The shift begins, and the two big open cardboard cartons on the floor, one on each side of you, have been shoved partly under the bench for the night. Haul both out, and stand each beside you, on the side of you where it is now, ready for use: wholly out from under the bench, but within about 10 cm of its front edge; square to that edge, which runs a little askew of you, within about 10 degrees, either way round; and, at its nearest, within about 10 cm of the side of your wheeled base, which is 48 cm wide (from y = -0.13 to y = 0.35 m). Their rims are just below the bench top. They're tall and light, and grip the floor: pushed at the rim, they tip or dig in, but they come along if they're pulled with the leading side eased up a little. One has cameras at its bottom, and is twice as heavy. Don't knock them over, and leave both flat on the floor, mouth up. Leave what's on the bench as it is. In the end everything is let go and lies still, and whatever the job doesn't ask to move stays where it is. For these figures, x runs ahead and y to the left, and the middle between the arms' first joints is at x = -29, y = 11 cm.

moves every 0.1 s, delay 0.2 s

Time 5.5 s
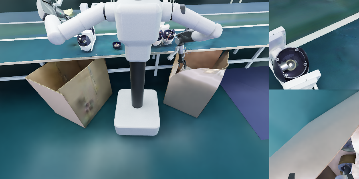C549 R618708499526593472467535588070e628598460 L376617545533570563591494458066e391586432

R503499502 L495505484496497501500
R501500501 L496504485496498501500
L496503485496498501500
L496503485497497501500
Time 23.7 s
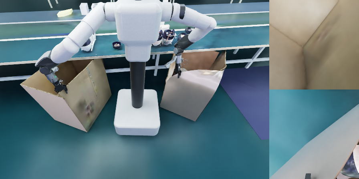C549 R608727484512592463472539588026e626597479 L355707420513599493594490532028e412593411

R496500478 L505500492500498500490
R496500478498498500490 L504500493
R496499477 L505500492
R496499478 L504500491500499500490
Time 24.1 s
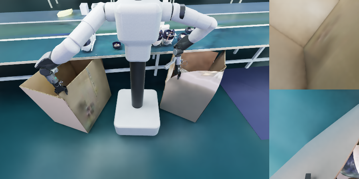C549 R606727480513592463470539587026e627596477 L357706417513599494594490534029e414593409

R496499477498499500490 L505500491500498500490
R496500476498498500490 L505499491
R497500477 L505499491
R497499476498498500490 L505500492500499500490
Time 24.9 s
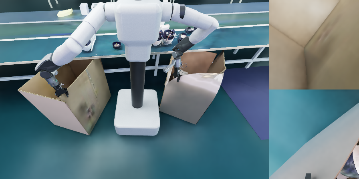C549 R604727471514592464467538586026e628595475 L360706410513599495592490537029e417592407

R497499474 L505500492
R497498475498498500490 L505500492500499500490
R498498474498497500490 L506500491500498500490e508504497
R498498475497498500490 L506500491e509504497
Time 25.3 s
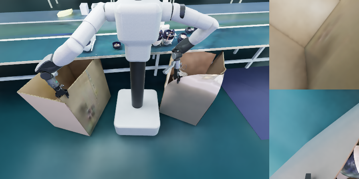C549 R602727466515592465465538586025e628596474 L362706407513599495592490539029e420592405

R498498475497498500490 L506501494501498500490
R498498473497498500490e501501490 L507501496
R498498473497498500490e501501490 L506500495501498499490
R497498472497499500490 L506500494
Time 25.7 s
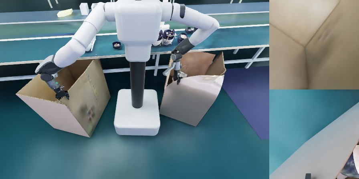C549 R601727462516592465463538585025e628596473 L364706404513599495591491541029e422592404

R497498473497498500490 L507499492500498500490
R498498475497498500490 L507500492
R498498474497498500490 L507500492500498500490
R498497471497498500490 L506499493
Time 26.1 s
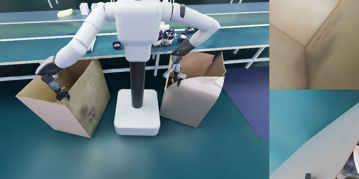C549 R600727457517592466462538584026e628596470 L366706401513599495590490543029e424592404

R499497472497498500490 L506499493
R499497472497498500490 L506499493501498500490
R499497472497498500490 L507500492e509504498
R499497473497498500490 L506500493e508504498
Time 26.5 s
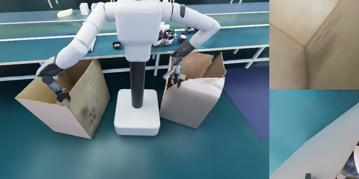C549 R600727452518592466460538583026e628596469 L369706398513599495589490544029e426592402

R499497472497498500490 L507501494500498500490
R499497471497498500490 L507501496501498500490
R499497472497498500490 L507500495
R499496473497498500490 L506500495500498500490
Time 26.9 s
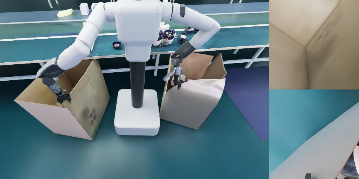C549 R600727447518592467458538582026e628597468 L371706395513599496588490546029e429592402

R499496474497498500490 L506499495
R499497474497498500490 L506499495
R499497475497498500490 L505499494501499500490
R499496476497498500490 L504500495501499500490
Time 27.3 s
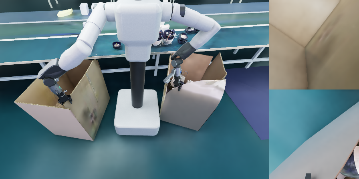C549 R599727442519593467456538582025e628597467 L373706393513599496587490548029e431592401

R500496477497498500490 L504500496
R499496477497498500490 L505499497500498499490
R499496478497499500490 L505499497
R499496478496499500490 L504499497e507504499
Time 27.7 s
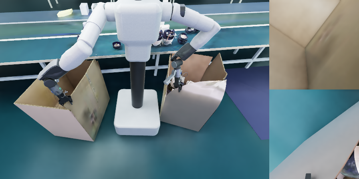C549 R599727439520593468455538581025e628597467 L374706391513599496587490549029e432592400

R500496479496499500490 L504500497e507504499
R500496480497499500490 L503501500
R500496479497499500490 L503501501
R500496479496499500490 L503501500501499500490
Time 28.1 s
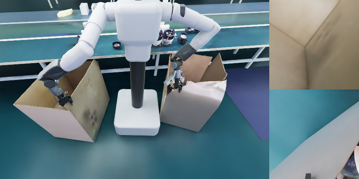C549 R599727437520593468454538580025e628598467 L376705389514599496586490550029e433593400

R500496480497499500490 L503501500
R500496480497498500490 L502500500
R500496479496498500490 L502500500
R500496480496499500490 L503500499
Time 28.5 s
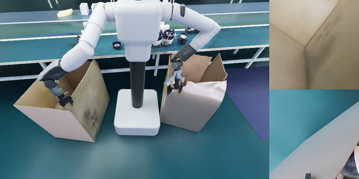C549 R599727436521593468454538580025e628598466 L377706389514599496586490550029e434593400

R500496479496499500490 L503500499
R500496478497499500490 L503500499
R500496478497499500490 L502500499500499500490
R501496479496499500490 L503500499
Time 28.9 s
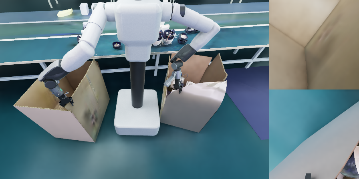C549 R599727435521593468453538580026e628598466 L377706388514599496586490551029e434593400

R501496481496499500490 L503500499
R501496481497499500490 L502499499
R501496481497499500490
R501496482496499500490
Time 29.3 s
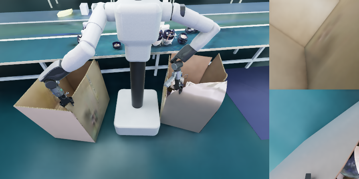C549 R599727433521593468453538580026e628598466 L378706388514599496585490551029e435593400

R501496484496499500490
R501496484497499500490
R500496486497499500490
R500497487497499500490
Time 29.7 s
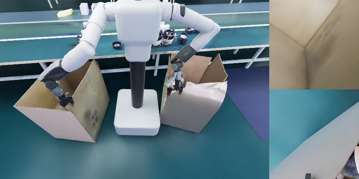C549 R599727433521592468452538579026e628599466 L378706388514599496585490551029e435593400

R500497487
R500497487
R500497488
R500497488
R500497488
R500497489
R500497489
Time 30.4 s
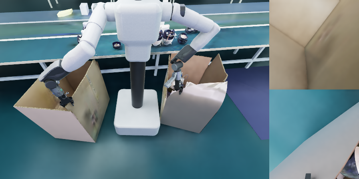C549 R599727432521592468452538579026e628599466 L378706388514599496585490551029e435592400

R500497490
R500497490
R500497490
R500498492
R500498493
R500498495
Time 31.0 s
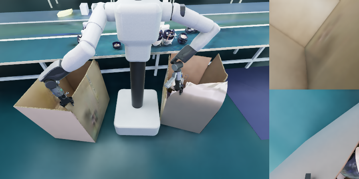C549 R599727430521592467452539578026e628599466 L378706388514599497585490551029e435592400

R500499496
R499499497
R499499498
hold
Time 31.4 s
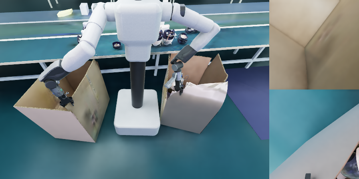C549 R599726430521592466452540578026e628599466 L378706388514599497585490551029e435592400

hold
hold
R500500495 L503500497
R500500491500499500490 L505500495500499500490
R501501487500497500490 L508501493500498500490
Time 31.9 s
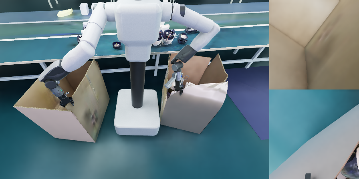C549 R599726429521592466452540578026e628599466 L378706388514599497585490551029e435592399

R502502487501497500490 L509501492
R502502490 L507500493500498500490
R502502490501497500490 L507500493
R503503490501497500490 L508501493500498500490
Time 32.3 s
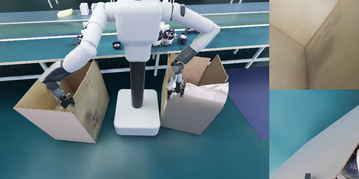C549 R599726423522591466450541576027e627600465 L381706385514599497584490553028e438592399

R503502491501497500490 L508501493
R503502489 L508500493
R504502488500497500490 L509500492500498500490
R504502490500497500490 L509500493
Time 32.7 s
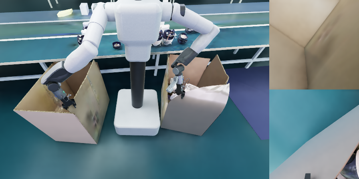C549 R600726418523591467447540575027e627601464 L384706383514599498583490554028e440592398

R504502489501497500490 L508501493500498500490
R504502486501497500490 L508501493
R503501488 L508500494
R504501489500497500490 L509500493500498500490
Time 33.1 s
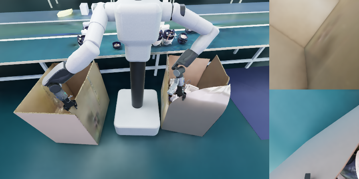C549 R601727413525591468444540573027e626602462 L387706380514599498582490556028e442591398

R505502489501496500490 L510500493
R505502489501497500490 L508501494499498500490
R504501487500497501490 L508501494
R505501487 L509501494500498500490
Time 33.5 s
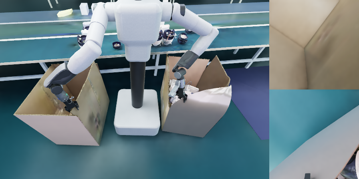C549 R603727410526591469442540571027e626604461 L390706378514599498581490558028e444591397

R504502489500497500490 L509500493
R503502489500497500490 L510500493
R504502487501497500490 L510500493500498500490
R505500487500497500490 L509501494
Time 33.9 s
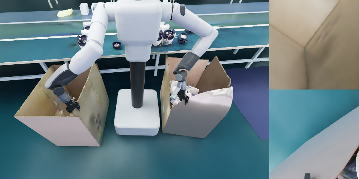C549 R604727405527591470440541569028e625605460 L394706376514599499580490559028e447591397

R505500486500497501490 L509501494
R506502487501496501490 L510500494499498500490
R505501488500497500490 L510500494
R504501488500497500490 L510501494
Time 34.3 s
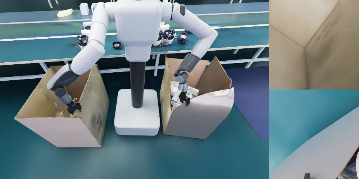C549 R606727399528592471438540567028e624606458 L397706374514599499579490561028e449590397

R506501487500497500490 L510501493500499500490
R507500486500497500490e499501491 L510500494
R507500486500497501490e499501490 L511500494500498499490
R507500486500497501490 L512500494e502494498
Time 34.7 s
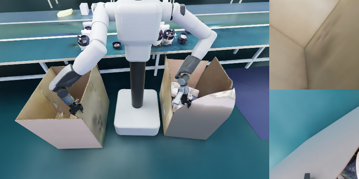C549 R608728395529591472436540565028e623608456 L400706372513599499578490562028e451590396

R505501489500497500490 L511501494499498499490e502494498
R505502489501497500490 L512501494
R507501487501496500490 L512501494500498500490
R507500488500497500490 L511500495
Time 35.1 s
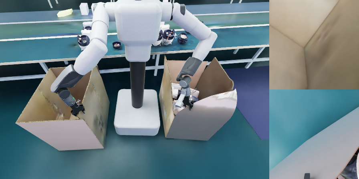C549 R610728391529592473434540563029e622609454 L404706371514599499576490564028e453588396

R507500488500497501490 L511500494
R508501487500496501490 L511500494499498500490
R507500487500497500490 L510501495
R506500487500497500490 L511501495
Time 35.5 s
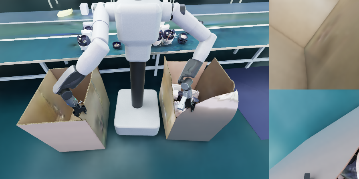C549 R612728387530592474432540561029e621610452 L407706369513599500575490565028e455588396

R508500485500496500490 L511500494500499499490e501494498
R508500487500497500490 L511500495e500493498
R508499487500497501490 L511500494499498499490
R509499486500496501490 L512501495
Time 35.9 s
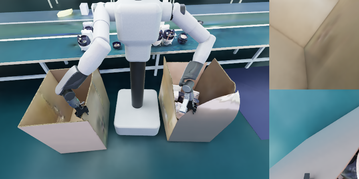C549 R614729382531592475430540559029e620611449 L411706367514599500573490567028e457587396

R508500487500497500490 L512501495
R504503488 L512503497
R502506488 L512505499
R502507489 L513506500
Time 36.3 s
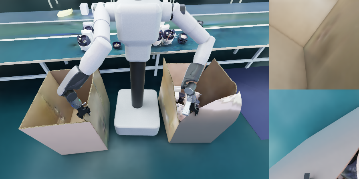C549 R616729377532592476428540557029e618613447 L415707366514599500572490568028e458586396

R502507490 L512508501e499496499
R503506491 L510508502e497496499
R503505493 L507505502
R502502495499499501524 L504503502500500500525
